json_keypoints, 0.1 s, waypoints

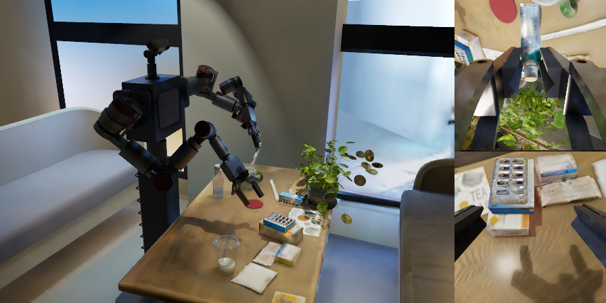R 551 -284 140, 67 -24 -70, -34 -94 -1, 81. L 436 145 228, 43 -41 -80, 11 91 -41, 17. Camera 936 -1680 880, -32 88 -34, 94 34 0
{"right": {"points": [471.1, -255.5, 224.4, 568.7, -236.6, 140.4, 534.1, -331.4, 139.5]}, "left": {"points": [384.1, 194.2, 323.8, 438.2, 161.6, 220.0, 434.1, 127.9, 235.2]}}

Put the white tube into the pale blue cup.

{"right": {"points": [471.4, -254.7, 222.5, 568.5, -235.9, 137.6, 533.1, -331.7, 137.4]}, "left": {"points": [365.9, 185.7, 328.4, 422.8, 148.3, 229.0, 417.1, 128.3, 235.7]}}
